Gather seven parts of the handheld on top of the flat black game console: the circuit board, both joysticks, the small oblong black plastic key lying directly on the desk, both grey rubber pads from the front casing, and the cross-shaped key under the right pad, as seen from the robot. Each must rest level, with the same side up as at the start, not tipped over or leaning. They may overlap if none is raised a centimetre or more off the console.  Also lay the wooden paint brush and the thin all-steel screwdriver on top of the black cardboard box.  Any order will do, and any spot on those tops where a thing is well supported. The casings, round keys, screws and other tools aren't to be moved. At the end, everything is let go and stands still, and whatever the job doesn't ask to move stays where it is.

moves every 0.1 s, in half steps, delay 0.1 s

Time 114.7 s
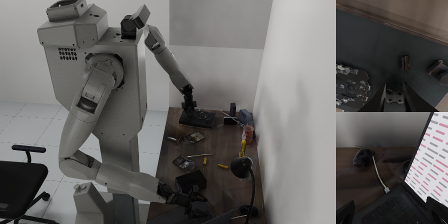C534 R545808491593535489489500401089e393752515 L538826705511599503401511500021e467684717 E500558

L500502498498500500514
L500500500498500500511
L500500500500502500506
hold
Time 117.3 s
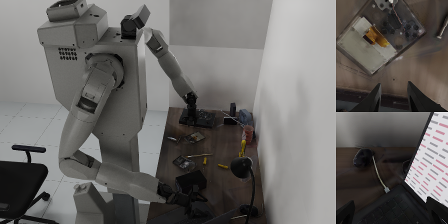C534 R545808491593535489489500401089e393752515 L538822667503600502401503516032e474690713 E500558

L501500439498506504500
L500504442498506504500
L501508450500506504500
L499510454500506504500
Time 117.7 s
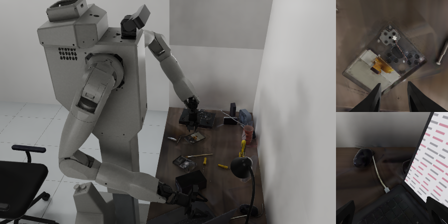C534 R545808491593535489489500401089e393752515 L538823656501600501402501521032e478694709 E500558

L499510458500506502500
L501504476
L499510492
L498514498
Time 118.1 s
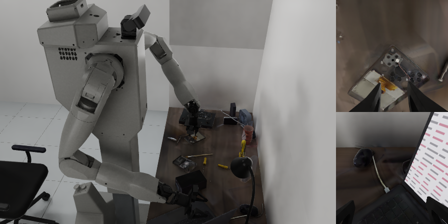C534 R545808491593535489489500401089e393752515 L538825648500600501403500524032e481698706 E500558

L496518502
L496514498
L493514495
L493514495
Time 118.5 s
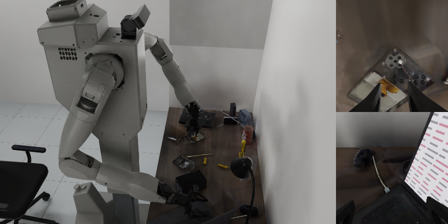C534 R545808491593535489489500401089e393752515 L539828649500600501403500524032e482699705 E500558

L494516499
L494512499
L494506499
hold
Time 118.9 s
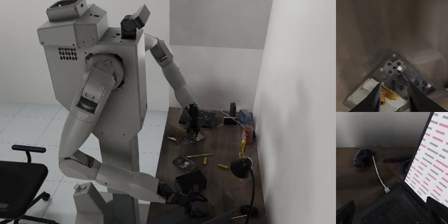C534 R545808491593535489489500401089e393752515 L538830648500600502403500524032e482701704 E500558

hold
hold
L496502498500494502500
L496504496502490502500
L496506496502492502500
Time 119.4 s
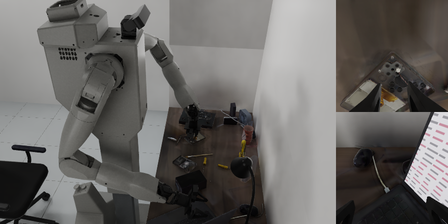C534 R545808491593535489489500401089e393752515 L537831648500600502402499522032e482701704 E500558

L499506494
L502508498
L502508500
hold
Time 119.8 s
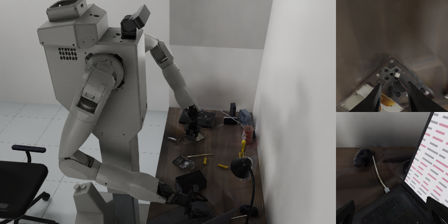C534 R545808491593535489489500401089e393752515 L537833648499600503402499519032e482703703 E500558

hold
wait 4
L502498498
L504500498498500498500
L504502498
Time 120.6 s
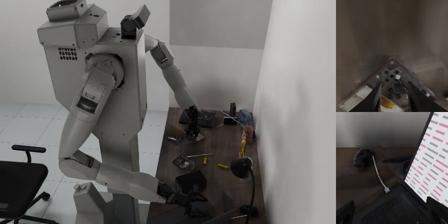C534 R545808491593535489489500401089e393752515 L537833648499600503402499519032e482703703 E500558

L500504500
L498504500
L500504498
L500504500
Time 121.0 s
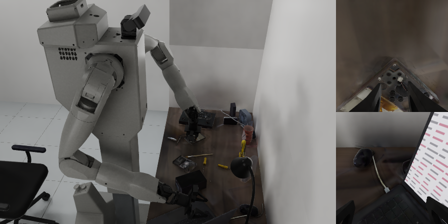C534 R545808491593535489489500401089e393752515 L538834647500600502402500519032e482704702 E500558

L500504500
L498504500
L498504500
L498504498
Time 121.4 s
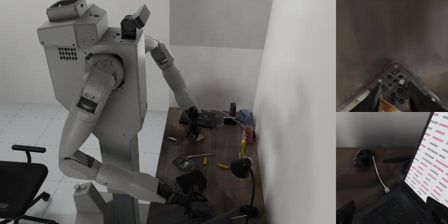C534 R545808491593535489489500401089e393752515 L538835647500600502402500519032e483705702 E500558

L498504498
L498504500
L500500500
hold
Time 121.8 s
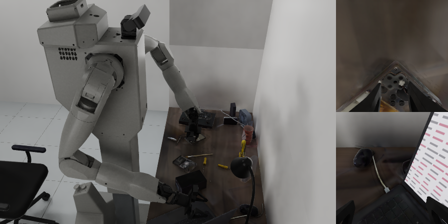C534 R545808491593535489489500401089e393752515 L538836647500600502402500519032e483705701 E500558

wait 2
L500500500500500500495
L500500500500500500495
L498500500500500500495
L498500500500500500495
L498500500500500500495
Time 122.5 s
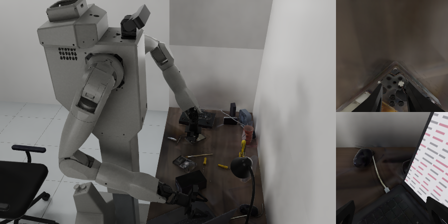C534 R545808491593535489489500401089e393752515 L539836647500600502402500519028e483705701 E500558

L498500502500500500495
L498498504500500500495
L501494506500500500495
L501490508500500500495
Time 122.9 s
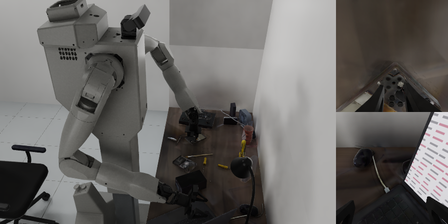C534 R545808491593535489489500401089e393752515 L539836647500600501402500519024e483705701 E500558

L501486510500500500508
L501478506
L503470506
L502476502
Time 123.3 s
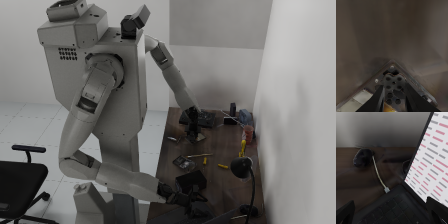C534 R545808491593535489489500401089e393752515 L538835648500600501402500519024e482704702 E500558

L506486501
L506490503
L504490502
L504492502
L504492502
L504492502
L502494502
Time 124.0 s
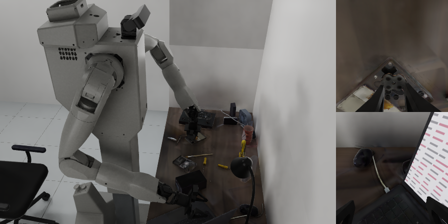C534 R545808491593535489489500401089e393752515 L537833648499600501402499519024e482703703 E500558

L502496502
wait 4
L502476504
L503454510
L518450534500504500500
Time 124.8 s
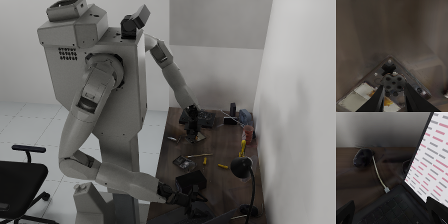C534 R545808491593535489489500401089e393752515 L537831648499600501402499519024e482701704 E500558

L531460561502510500500
L531472561502510498500
L529482563502508498500
L525490566500510500500
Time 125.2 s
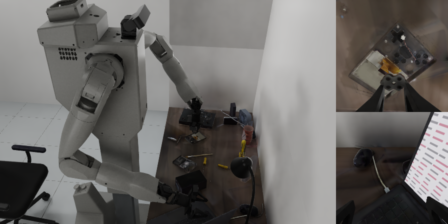C534 R545808491593535489489500401089e393752515 L543823657500600501403500525024e481695708 E500558

L526492572502510502500
L530488575502510502500
L534488573500510500500
L532488569500510498500
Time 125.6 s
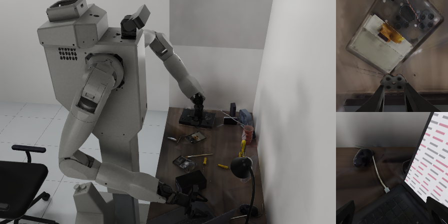C534 R545808491593535489489500401089e393752515 L548822670499600501405499533024e480692709 E500558

L530490571502510500500
L530490571502510500500
L529490567502508500500
L518492540
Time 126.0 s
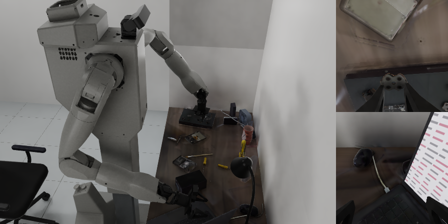C534 R545808491593535489489500401089e393752515 L554820683500600502408499539024e481691710 E500558

L511504531500504500500
L507514527498506500500
L507518531
L506514521500504500500
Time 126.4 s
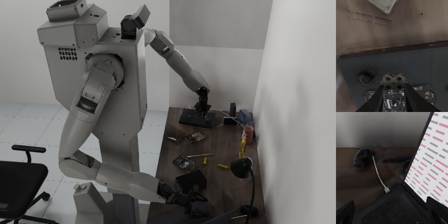C534 R545808491593535489489500401089e393752515 L557821692500600503409499542024e481691710 E500558

L502516504
L498518496
L495518494
L493518495
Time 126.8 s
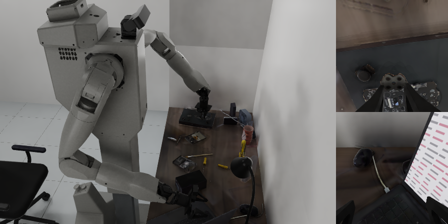C534 R545808491593535489489500401089e393752515 L559823694501600503410500543024e482692709 E500558

L492516497
L494514497
L496514496
L498510496
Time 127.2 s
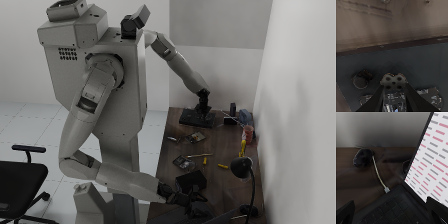C534 R545808491593535489489500401089e393752515 L558826694501600503410499543024e483693708 E500558

L496508496
L496504496498500502514
L496504498498500502510
L496502498500500500505
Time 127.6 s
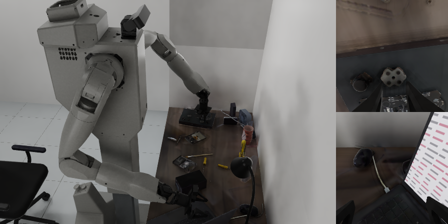C534 R545808491593535489489500401089e393752515 L558826694501600503410499543031e483694707 E500558

L496502496
L496502498
hold
hold
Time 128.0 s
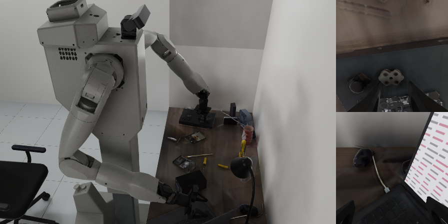C534 R545808491593535489489500401089e393752515 L558827694500600503410499543034e483694707 E500558

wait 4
L502474500
L502452498
L491452473500494500492
L487458459500486498492
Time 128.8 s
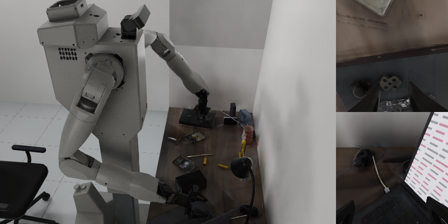C534 R545808491593535489489500401089e393752515 L556824691499600503410498543032e482693708 E500558

L481474454498488500495
L474492445498488502500
L473500441500486502500
L467506433500486502500
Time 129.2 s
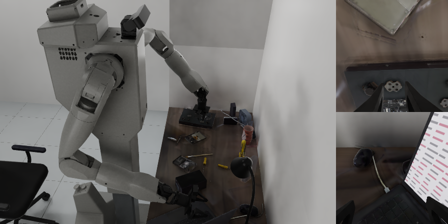C534 R545808491593535489489500401089e393752515 L554819682501600503406500534026e480690710 E500558

L466508429498486500500
L468506427498486500500
L470506429498486500500
L472506429498486500500
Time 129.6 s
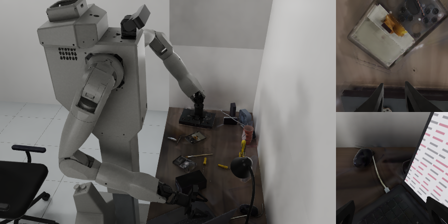C534 R545808491593535489489500401089e393752515 L547821669500600503403499523026e480692710 E500558

L472506427498486500500
L470506429498486502500
L473510437498486502500
L478514448500488500500
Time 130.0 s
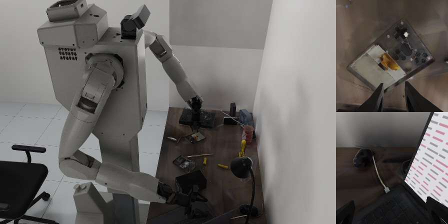C534 R545808491593535489489500401089e393752515 L542823655499600502401499512026e480696708 E500558

L481514458500490500500
L482512466498494500500
L490514479
L495516492
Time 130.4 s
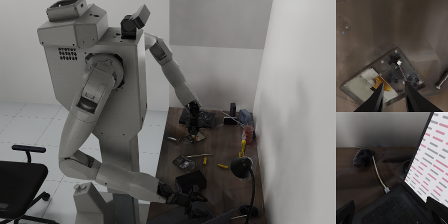C534 R545808491593535489489500401089e393752515 L538826648500600502400499507026e481700705 E500558

L498516498
L498514500
L498512498
L498512498
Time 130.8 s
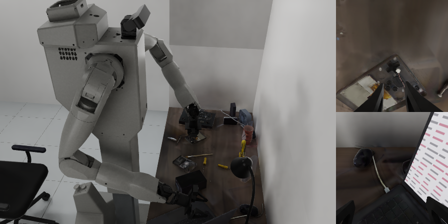C534 R545808491593535489489500401089e393752515 L538829647500600502400500506026e481702704 E500558

L496514496
L496510498
L498504498
L500498500
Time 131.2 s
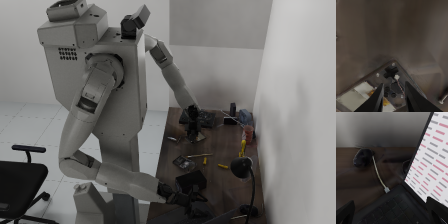C534 R545808491593535489489500401089e393752515 L537832646500600502400500506026e481703703 E500558

hold
L502496502
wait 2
L504500504500498500500
L506504503
L509506505
L508504499502498500500
